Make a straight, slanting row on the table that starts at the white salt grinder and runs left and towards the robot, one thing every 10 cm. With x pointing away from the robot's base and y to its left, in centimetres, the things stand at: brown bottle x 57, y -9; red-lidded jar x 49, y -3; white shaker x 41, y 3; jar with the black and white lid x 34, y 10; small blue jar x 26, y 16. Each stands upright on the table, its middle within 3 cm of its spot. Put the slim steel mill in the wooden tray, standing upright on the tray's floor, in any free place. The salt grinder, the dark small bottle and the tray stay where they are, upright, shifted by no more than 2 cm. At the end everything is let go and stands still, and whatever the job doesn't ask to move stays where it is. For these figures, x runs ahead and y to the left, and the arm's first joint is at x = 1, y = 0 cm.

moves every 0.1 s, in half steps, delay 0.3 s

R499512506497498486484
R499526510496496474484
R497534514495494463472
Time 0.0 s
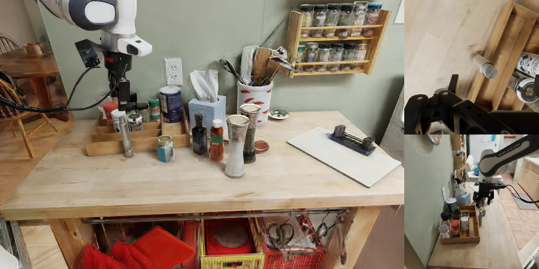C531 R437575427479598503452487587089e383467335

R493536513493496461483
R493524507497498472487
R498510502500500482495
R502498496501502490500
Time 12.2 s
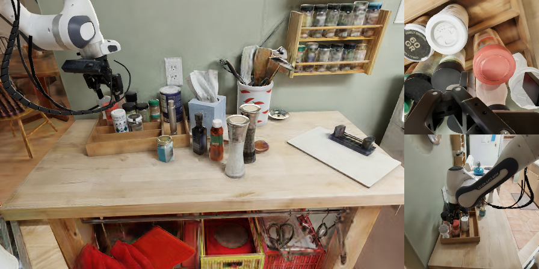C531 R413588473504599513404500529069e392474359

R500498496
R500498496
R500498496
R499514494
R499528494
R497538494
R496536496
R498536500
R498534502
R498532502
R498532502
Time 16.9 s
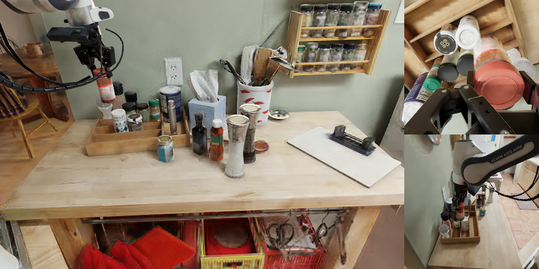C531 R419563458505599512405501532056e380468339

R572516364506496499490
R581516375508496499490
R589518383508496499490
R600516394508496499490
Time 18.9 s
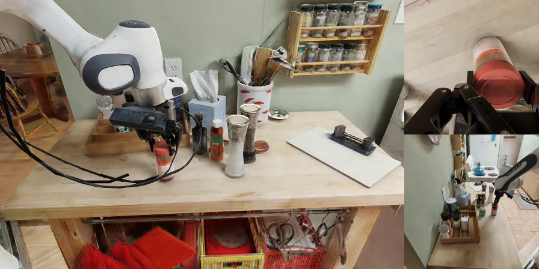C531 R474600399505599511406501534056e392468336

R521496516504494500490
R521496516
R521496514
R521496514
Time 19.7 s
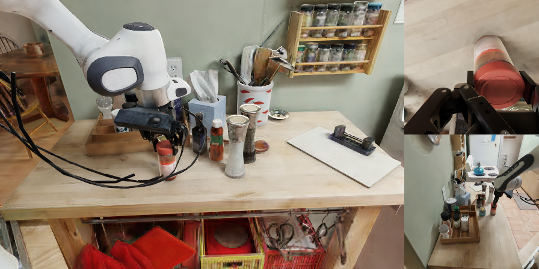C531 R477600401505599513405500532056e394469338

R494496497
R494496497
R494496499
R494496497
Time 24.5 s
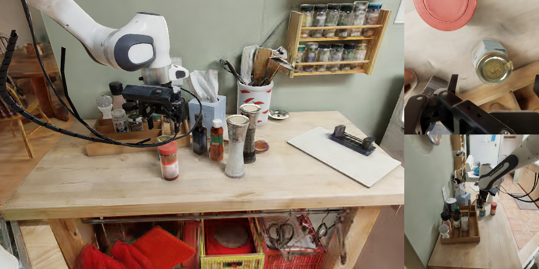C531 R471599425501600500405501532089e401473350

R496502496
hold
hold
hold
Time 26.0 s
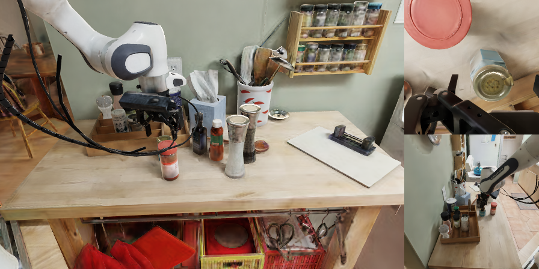C531 R469605422501600500405501533089e401473351

R509534507
R509534507
R507530507
R507524507
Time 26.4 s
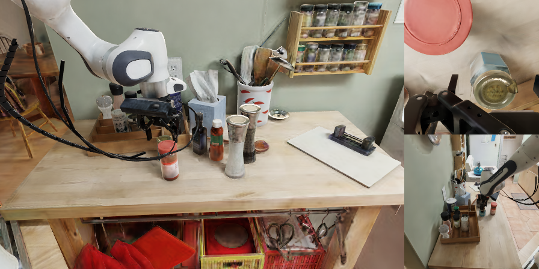C531 R469608422501600500405501533089e403474353

R507520507
R507516507
R507514507
R507514507500498502460
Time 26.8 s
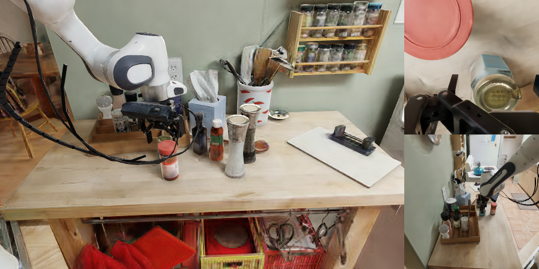C531 R469610422501600499405501533089e404474354

R507514507500498502460
R507512507500498500460
R509508509502498500460
R507504509502500500460
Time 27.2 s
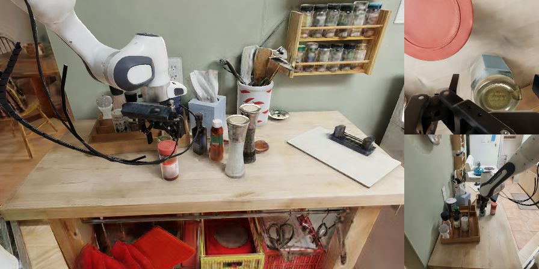C531 R469611422500600499405501532076e404475354

R505500507500500502460
R504500504500500502460
R502500504500500502460
hold
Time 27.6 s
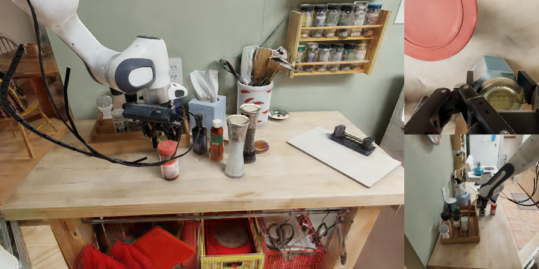C531 R470612422501600500405501532056e405475355

hold
R494500497
R494500497
R494500497
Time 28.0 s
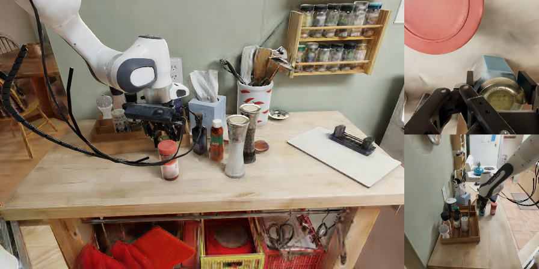C531 R471612423501600500405501532056e405476355

R494500497
R494500497
R494500497
R496500498
R496500498
R486482497500506500490
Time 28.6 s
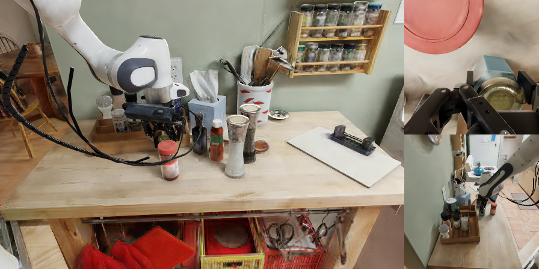C531 R471612423500600500405500532056e405476355

R476464498500512500490
R438448492500522500490
R405434489502532498490
R371432480503538494490
R348438468503542494490
R340448454503544492490
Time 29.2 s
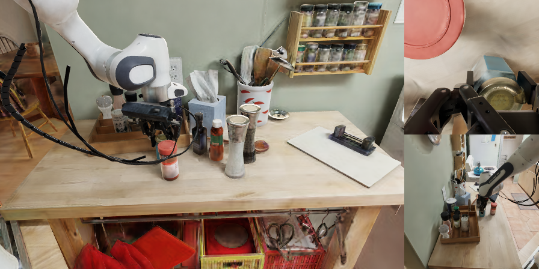C531 R465610423497600498407498538056e402474353

R340460444503546492490
R345466432505546492490
R350472428505546492490
R356474423507546491490
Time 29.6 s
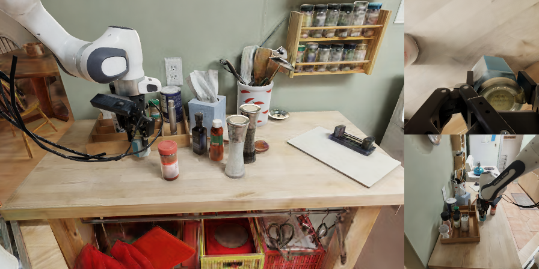C531 R443606421497600497416499554056e391470344

R361478419507548491490
R375484419509544491490
R389490418509542489490
R414500428509536489490
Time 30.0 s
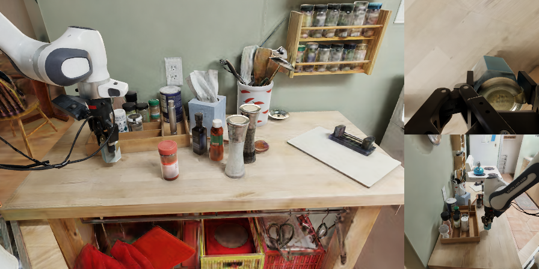C531 R421605411496600495428500570056e379467332

R435510440509532489490
R461518460509526491490
R482526480511520491490
R497526494511514493490
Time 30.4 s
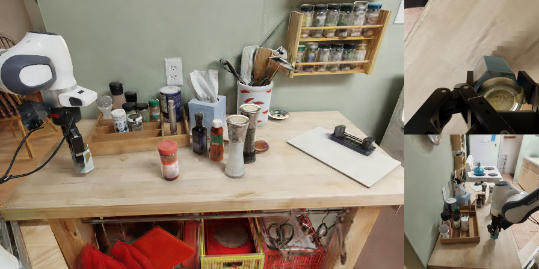C531 R404606401497600495441502580056e370468320

R502526502509510495490
R501518508509508495490
R501510510507508495490
R501504512507508495490
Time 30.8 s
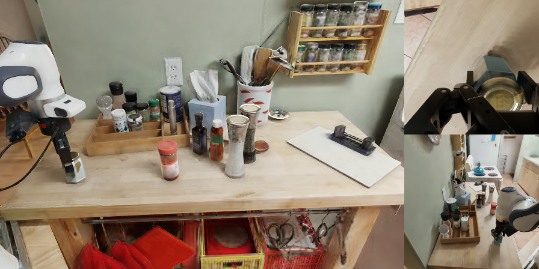C531 R402610397498600497445502584056e368469317

R501500512507506495490
R501500512506506497490
R503500510506506497490
R501500508506504497490
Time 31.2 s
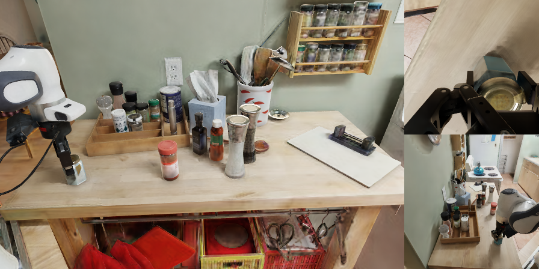C531 R402612397498600497446502584056e368468319

R500500504
hold
hold
R502498496
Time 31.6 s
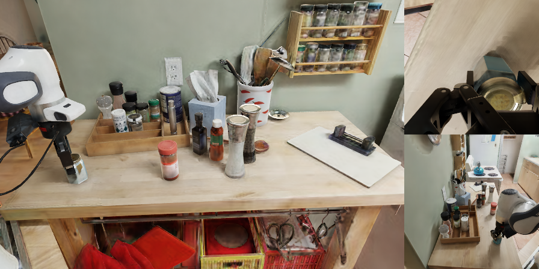C531 R402612398500600499448501585056e369468319

R502498496
R502498496
R502498496
R502498496
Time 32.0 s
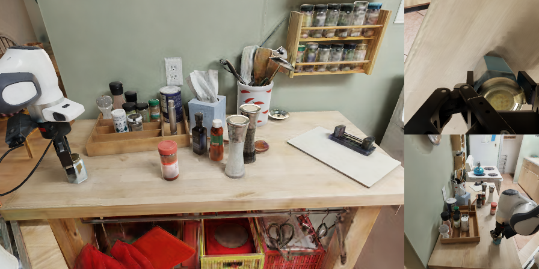C531 R402612399500600500448500586056e369468319

R502498496
hold
hold
hold
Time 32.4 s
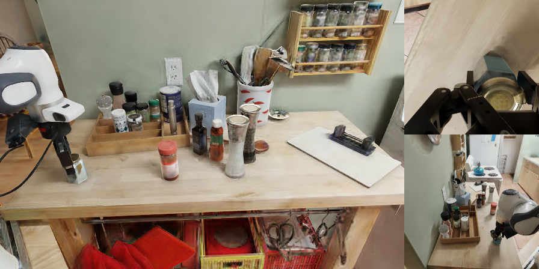C531 R402612398500600500448500586056e369468318

hold
hold
hold
R500498502500500500533
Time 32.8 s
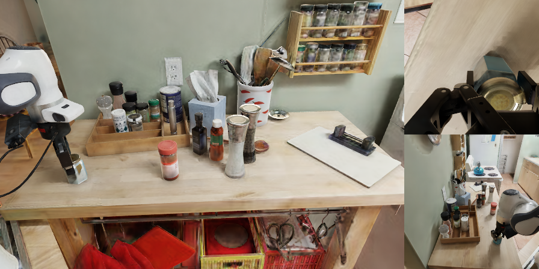C531 R402612398500600500448500585056e369468318

R500496502500500500533
R500496502500500500533
R500498502498500500525
R502480502498500502515
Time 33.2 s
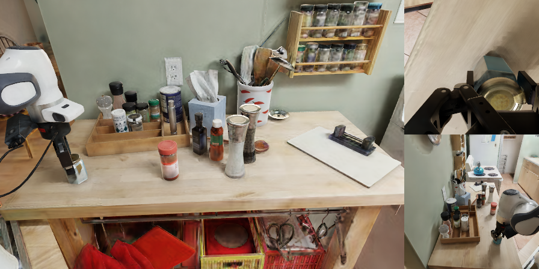C531 R402612398500600500448500585064e369468318

R506460503498500502505
R534430525
R558406543
R586408570
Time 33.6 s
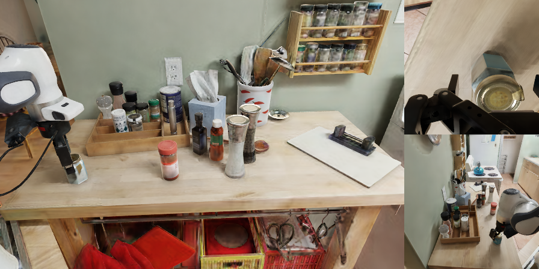C531 R402610398500600500448500585089e367469316

R602420589
R602446612
R597470629493500505500
R577492649491498507500
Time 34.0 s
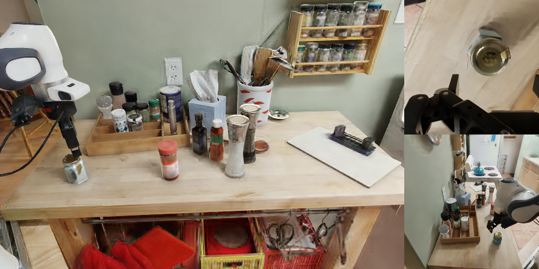C531 R412596406502600502448499586088e367469315

R562508664491498509500
R539516674491500509500
R518518680491502507500
R499518667491502507500
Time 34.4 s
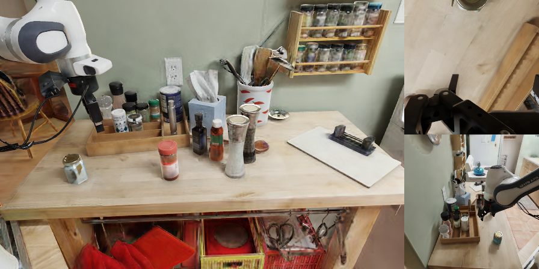C531 R424588423503600503447499585088e374468327

R489518650493504507500
R483518621495504508500
R481516597495504506500
R484518565495504506500
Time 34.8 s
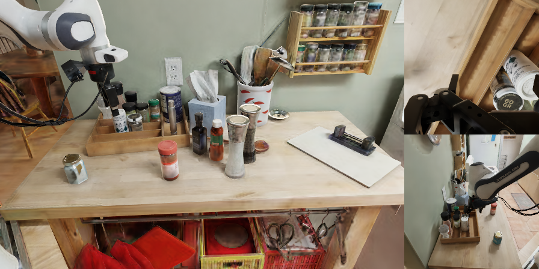C531 R426587445503600502447500585088e385469343

R486518543496504504500
R490518527496504504500
R490518517496502504500
R491516515496502504500
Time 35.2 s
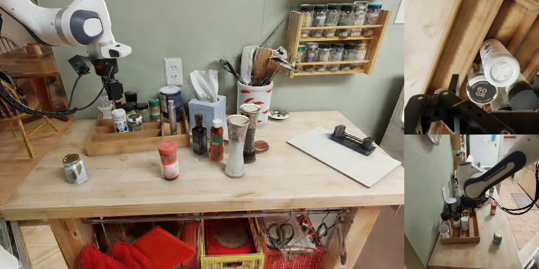C531 R425587455502600501447500585088e390471351

R491516513498502504500
R491516513
R495514510
R499508506
